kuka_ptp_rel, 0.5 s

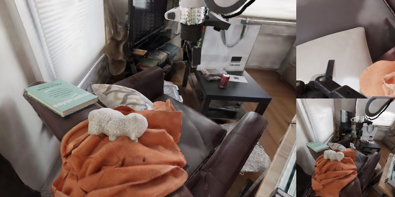R joints 22 5 -3 -124 -9 124 -29, 505 141 506, -3 -17 -98, -80 60 -8, 89. Camera 186 687 784, 56 -58 -59, -69 -72 6

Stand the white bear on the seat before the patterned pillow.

PTP_REL {A1 2.60, A2 0.10, A3 2.23, A4 3.42, A5 2.38, A6 -2.51, A7 8.69}
